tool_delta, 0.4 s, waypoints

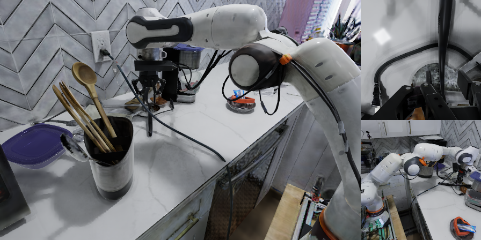R -105 427 830, 3 99 -15, -98 0 -22, 40. Camera 483, 3 53 85, 100 -6 0

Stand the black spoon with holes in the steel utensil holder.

R498501529501499500499
